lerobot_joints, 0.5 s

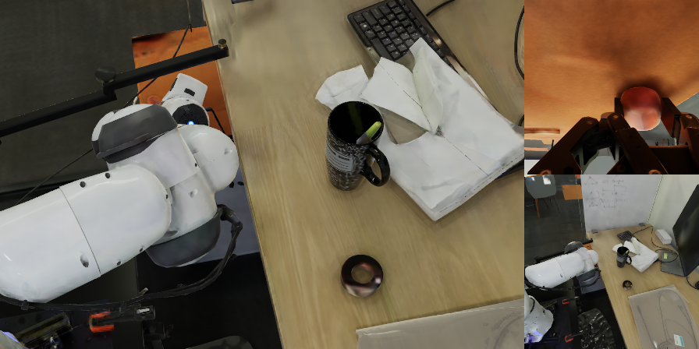R joints 20 93 38 -90 -35 188 -53, 275 636 -211, -15 66 -74, -97 -24 -1, 42. Camera 318 -324 1011, 10 53 -84, 98 -19 0
{"j1.pos": 20.3, "j2.pos": 93.1, "j3.pos": 38.2, "j4.pos": -89.6, "j5.pos": -35.2, "j6.pos": 188.2, "j7.pos": -53.1, "grip.pos": 48}

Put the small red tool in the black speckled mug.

{"j1.pos": 21.1, "j2.pos": 93.1, "j3.pos": 37.9, "j4.pos": -88.8, "j5.pos": -34.9, "j6.pos": 188.3, "j7.pos": -52.6, "grip.pos": 2}
